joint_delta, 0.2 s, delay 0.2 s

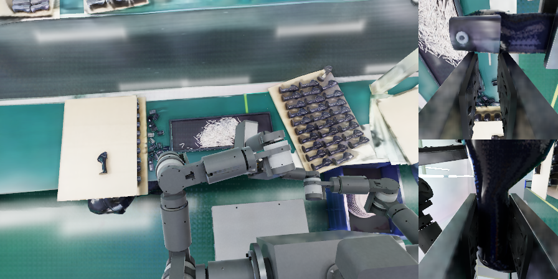R joints 138 -93 -1 78 56 17 -96, 323 186 191, 14 97 19, 2 18 -98, 17. L joints -31 91 9 -81 -114 99 21, 371 192 214, 10 24 -97, -99 16 -6, 11. Camera 168 293 1139, 27 -2 -96, -8 -100 0

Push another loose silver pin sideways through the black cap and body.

R499499503503502499501483 L497497497499497505502505
